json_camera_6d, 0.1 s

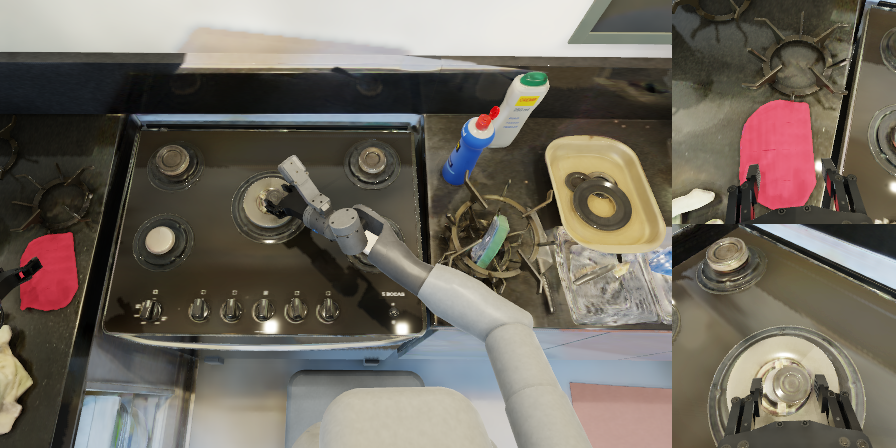R -138 -67 1046, -64 -33 70, 70 -63 35, 50. L -622 86 868, -23 -32 92, 94 -31 13, 60. Camera 982, 0 -37 -93
{"right": {"position": [-0.138, -0.067, 1.046], "rotation": [-0.324, -0.706, -0.630, 0.696, -0.628, 0.347], "gripper": 0.050}, "left": {"position": [-0.622, 0.086, 0.868], "rotation": [-0.247, -0.896, -0.369, 0.941, -0.313, 0.128], "gripper": 0.060}}

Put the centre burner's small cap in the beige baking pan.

{"right": {"position": [-0.141, -0.070, 1.052], "rotation": [-0.325, -0.705, -0.631, 0.696, -0.630, 0.345], "gripper": 0.050}, "left": {"position": [-0.621, 0.086, 0.868], "rotation": [-0.248, -0.896, -0.369, 0.941, -0.313, 0.128], "gripper": 0.060}}
